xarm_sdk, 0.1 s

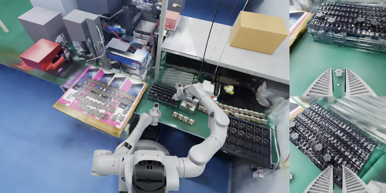R 671 -243 131, 40 14 -90, 33 -94 0, 19. L 576 -75 60, 64 -10 -77, -15 -99 0, 29. Camera -145 30 1332, 57 0 -82, 3 -100 2
right.set_servo_cartesian([670.8, -242.9, 131.4, 179.9, -25.3, 19.6])
right.set_gripper_position(132)
left.set_servo_cartesian([575.7, -75.2, 59.5, -180.0, -40.1, -8.6])
left.set_gripper_position(202)

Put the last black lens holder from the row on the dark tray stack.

right.set_servo_cartesian([670.3, -242.3, 127.7, 179.9, -25.3, 19.6])
right.set_gripper_position(50)
left.set_servo_cartesian([578.5, -75.8, 53.6, -180.0, -40.1, -8.6])
left.set_gripper_position(211)
